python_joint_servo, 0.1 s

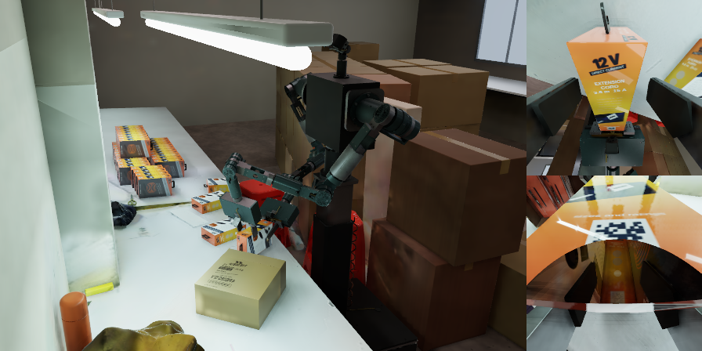R joints -114 109 56 -92 -28 24 -2, 365 99 59, 72 45 -54, 53 -85 1, 44. L joints -118 -106 116 -76 -19 116 -70, 454 150 114, -28 -19 -94, 53 -85 1, 68. Camera 949 1674 921, -32 -88 -34, -94 34 0
right.servo_j([-1.991, 1.903, 0.975, -1.604, -0.485, 0.423, -0.030])
right.gripper.move(0.044)
left.servo_j([-2.062, -1.858, 2.028, -1.319, -0.330, 2.016, -1.223])
left.gripper.move(0.068)

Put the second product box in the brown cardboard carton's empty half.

right.servo_j([-1.963, 1.880, 0.944, -1.603, -0.518, 0.450, 0.050])
right.gripper.move(0.068)
left.servo_j([-2.055, -1.798, 2.101, -1.269, -0.401, 1.925, -1.243])
left.gripper.move(0.061)
